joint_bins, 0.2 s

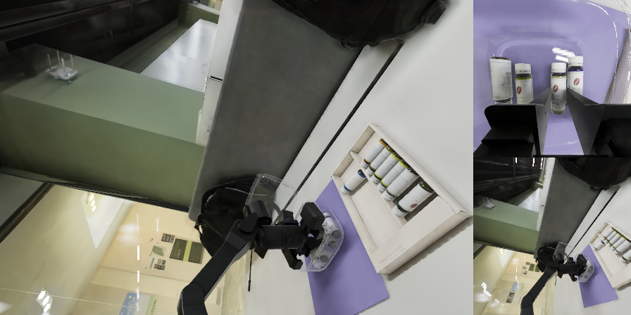R joints 9 152 122 -47 3 -5, 541 76 25, 22 -2 -97, 24 -97 8, 20. Camera 195 -382 390, 78 61 -13, 5 -28 -96

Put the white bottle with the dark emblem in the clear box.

128 128 128 128 128 128 43
